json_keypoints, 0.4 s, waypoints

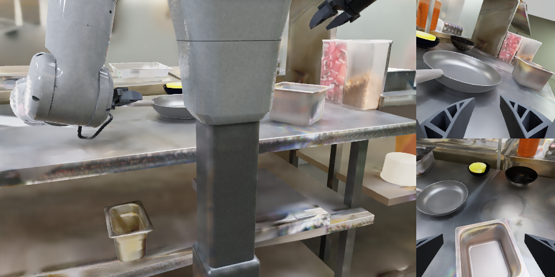R 255 -404 590, 75 33 -57, 39 -92 -3, 89. L 350 123 399, 42 -90 -10, -83 -43 36, 39. Camera -618 240 575, 90 -31 -29, -32 -95 0
{"right": {"points": [165.2, -443.8, 657.7, 234.3, -353.3, 591.2, 276.6, -453.9, 587.8]}, "left": {"points": [299.9, 231.5, 411.5, 325.5, 110.7, 409.8, 374.5, 135.7, 388.6]}}

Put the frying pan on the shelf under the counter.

{"right": {"points": [165.2, -443.8, 657.7, 234.3, -353.3, 591.2, 276.5, -453.9, 587.8]}, "left": {"points": [398.7, 182.0, 445.0, 389.6, 62.5, 414.5, 447.5, 75.6, 405.1]}}
